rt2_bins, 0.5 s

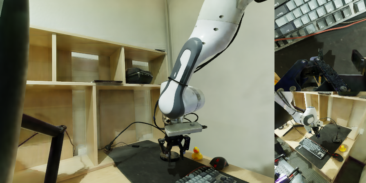R 564 -84 105, 8 -10 -99, 49 87 -5, 55. Camera 148 390 367, 82 -56 7, -56 -83 -5

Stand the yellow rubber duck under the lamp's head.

0 144 70 129 123 122 94 35
